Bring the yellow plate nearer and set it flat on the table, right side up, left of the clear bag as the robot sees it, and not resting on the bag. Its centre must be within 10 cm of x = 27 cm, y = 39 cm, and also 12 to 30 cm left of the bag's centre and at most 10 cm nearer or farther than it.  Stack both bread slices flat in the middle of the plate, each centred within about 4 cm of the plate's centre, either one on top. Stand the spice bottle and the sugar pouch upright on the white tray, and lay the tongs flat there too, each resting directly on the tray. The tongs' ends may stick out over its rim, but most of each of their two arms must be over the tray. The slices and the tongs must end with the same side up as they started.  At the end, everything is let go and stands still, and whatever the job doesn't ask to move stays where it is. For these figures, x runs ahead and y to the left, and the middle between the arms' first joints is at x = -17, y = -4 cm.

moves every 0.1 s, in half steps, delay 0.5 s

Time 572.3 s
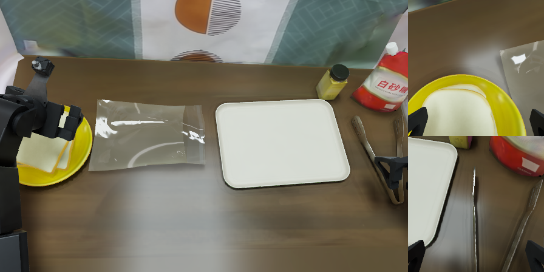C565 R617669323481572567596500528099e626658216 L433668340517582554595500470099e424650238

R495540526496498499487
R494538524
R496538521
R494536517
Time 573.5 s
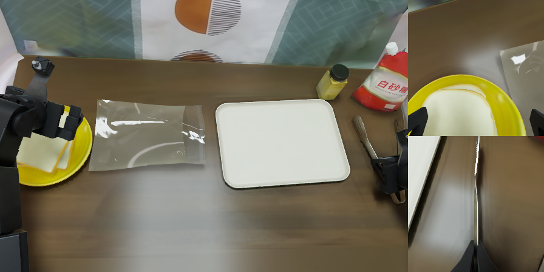C565 R616689326480577561595500531002e626658220 L433668340517582554595500470099e424650238

R478446469503486499498
R466432447504480498498
R485450461505486496498
R501486479503496495498
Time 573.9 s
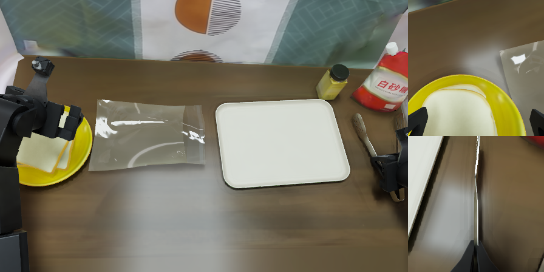C565 R615689327480577560595500531002e626658220 L433668340517582554595500470099e424650238

R506496494
R505502492
R508504491
R508504491
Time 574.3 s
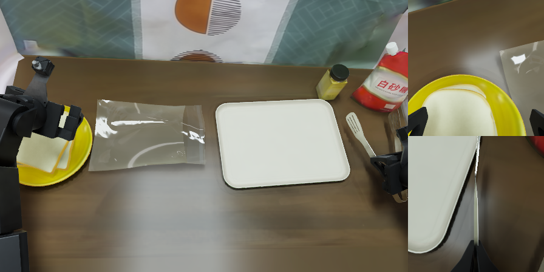C565 R609678322473576559591501541002e627658218 L433668340517582554595500470099e424650238

R507504493
R505500496
R504498498
hold
hold
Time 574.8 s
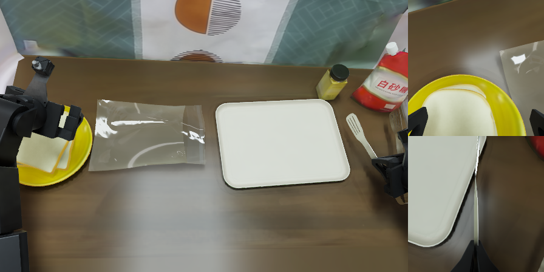C565 R609679321473576559591501541002e627657217 L433668340517582554595500470099e424650238

hold
hold
hold
hold
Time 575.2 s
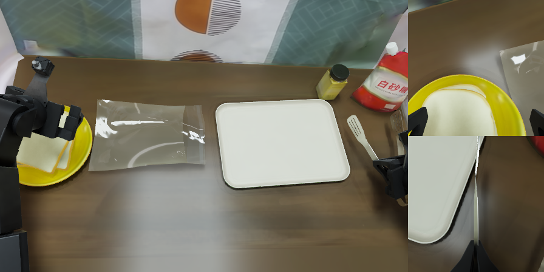C565 R610679321473576559591500541002e628657217 L433668340517582554595500470099e424650238

hold
R482502505499492502498e500500512
R433506518498472503498e498502539
R374508535497448508498e494502579
R329500546501430510498e487500618
R322490542503422507498e484490635
R333492522501418503498e479482634
R362494510501426498498e477476623
R402494508499444497498e480474599
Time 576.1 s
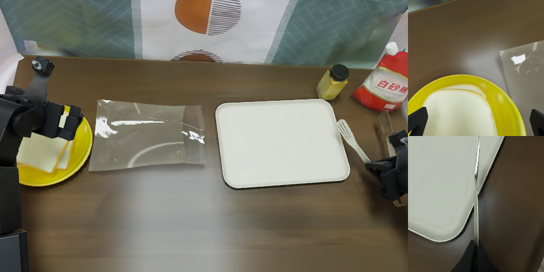C565 R597681320462577551581502559002e628656223 L433668340517582554595500470099e424650238

R442496505499466497498e486480565
R473500509500488500498e489492531
R488500507
R490498508
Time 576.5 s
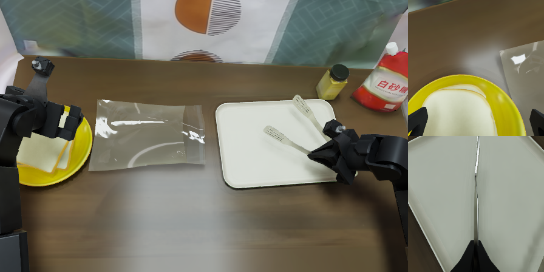C565 R565678323439576523535500594002e626654243 L433668340517582554595500470099e424650238

R490496508
R490496508
R490496508
R491496506
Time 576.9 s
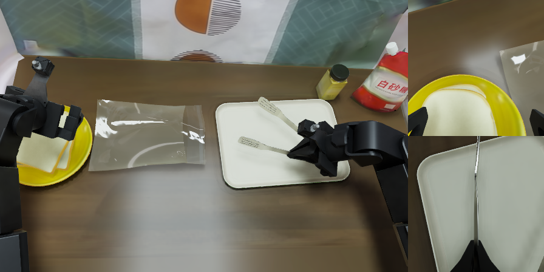C565 R559678323437577514521500598002e624652253 L433668340517582554595500470099e424650238

R494496506
R498498503
hold
hold
hold
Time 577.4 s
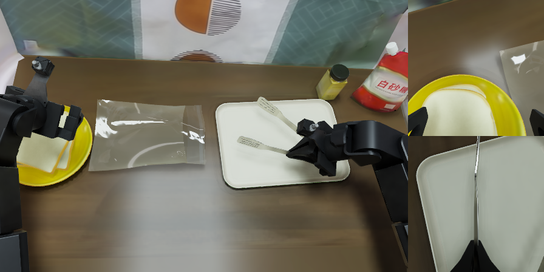C565 R558678324437576514521500598002e624652253 L433668340517582554595500470099e424650238

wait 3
R500526500
R500554500
R499558497
R504544493494504501498
R509526494496502499528
R508518491496502499528
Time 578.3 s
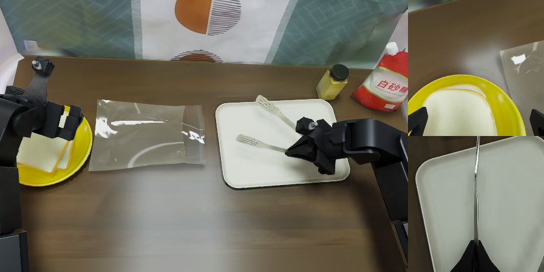C565 R558679324437576514520498598002e623652254 L433668340517582554595500470099e424650238

R505512492497502501520
R505510492
R505512492
R505512492
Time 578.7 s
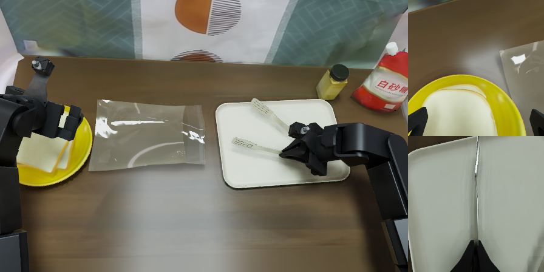C565 R557686326437576514520498598009e620654254 L433668340517582554595500470099e424650238

R504512491
R503488492498500499509
R502462497498500499509
R500436500502500501540
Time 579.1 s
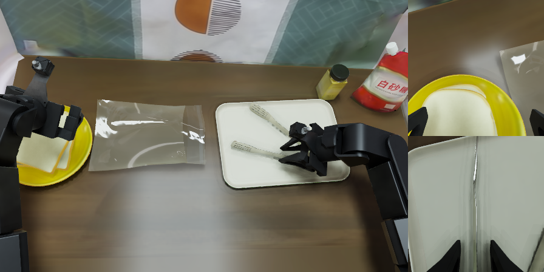C565 R557686326436576514520498598029e620654254 L433668340517582554595500470099e424650238

R505424503507498497540
R505446503507496497539
R500468507507496500519e517482514
R499480509504498501508
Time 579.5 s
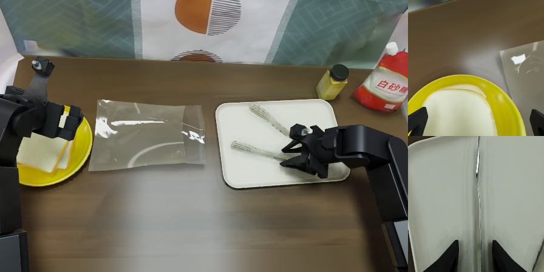C565 R557685324436576512522503598036e621654253 L433668340517582554595500470099e424650238

R505484508
R503482509
R501482510
R500486507
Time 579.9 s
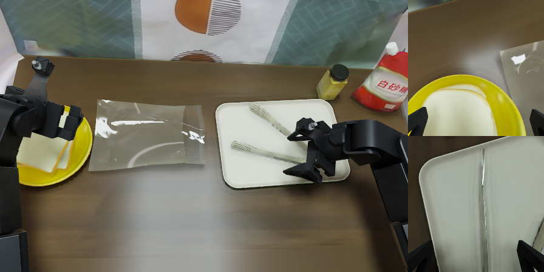C565 R558678323436576512522503598088e624652254 L433668340517582554595500470099e424650238

R501492503
hold
hold
hold
